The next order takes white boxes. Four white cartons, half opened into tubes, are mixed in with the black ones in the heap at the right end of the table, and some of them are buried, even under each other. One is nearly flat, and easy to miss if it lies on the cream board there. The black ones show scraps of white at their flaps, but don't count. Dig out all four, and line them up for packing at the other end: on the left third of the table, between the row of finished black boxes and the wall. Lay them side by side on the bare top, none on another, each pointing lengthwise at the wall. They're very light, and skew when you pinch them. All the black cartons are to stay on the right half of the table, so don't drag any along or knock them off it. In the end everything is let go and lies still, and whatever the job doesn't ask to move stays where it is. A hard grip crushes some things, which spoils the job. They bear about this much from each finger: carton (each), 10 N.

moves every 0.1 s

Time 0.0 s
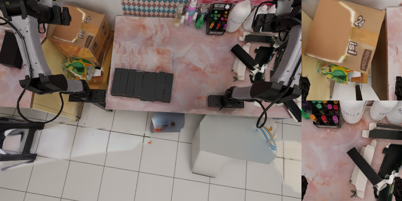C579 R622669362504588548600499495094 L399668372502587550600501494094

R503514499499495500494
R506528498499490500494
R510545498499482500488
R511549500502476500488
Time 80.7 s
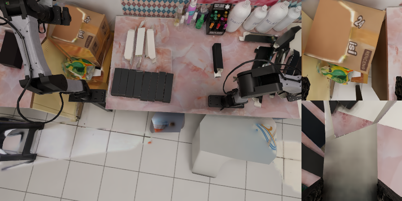C579 R683721301551585514526501403049 L399668372502587550600502494094

hold
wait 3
R490499513500497500500
R480499526500493500500
R466498543500489500500
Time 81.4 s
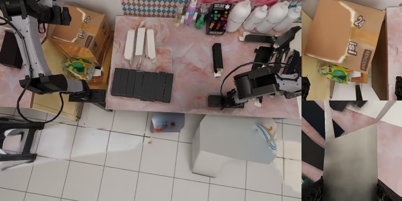C579 R681721305551585516529500404049 L399668372502587550600502494094

R457497551500488500500
R452498555500488501500
R451499554499489502500
R451500551499491502500
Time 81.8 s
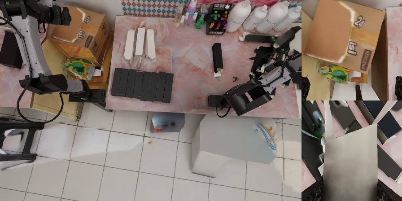C579 R665719327548584528550500413049 L399668372502587550600502494094

R451501549498492502500
R449500545499493501500
R448498542499494500500
R447496539499494499500
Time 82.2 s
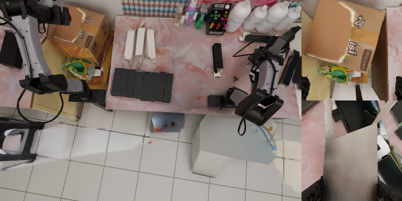C579 R642720347538585536568500427049 L399668372502587550600502494094

R445495537499494499500
R443491534501493498500
R441490531502493498500
R438491524502492498500
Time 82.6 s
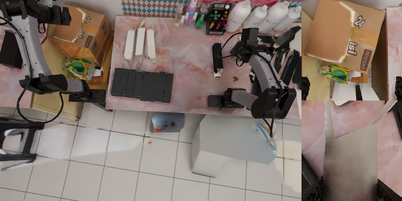C579 R619720358531585542581500441049 L399668372502587550600502494094

R435492520501492498500
R433492514501492498500
R432493511501493498500
R432494509501493498500
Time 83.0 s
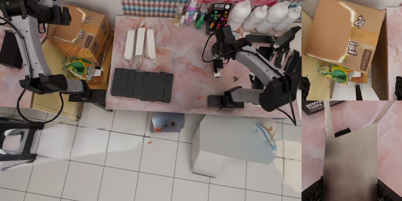C579 R596719362524585546589500454049 L399668372502587550600502494094

R431495509501492498500
R431495510502490498500
R430496512502489498500
R429497515502488497500
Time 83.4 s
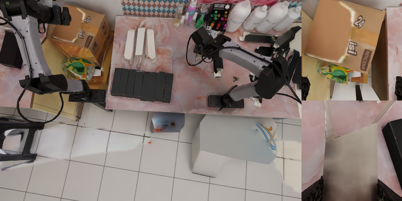C579 R567719364514585550596501472049 L399668372502587550600502494094

R427498518502488497500
R426499521502489497500
R426500524502489497500
R428502530501489497500
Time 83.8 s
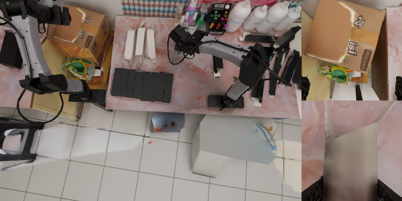C579 R541719370505585553599502486049 L399668372502587550600502494094

R431506532501487496500
R441524530500487495500
R448542525499486495500
R467557515498490495500
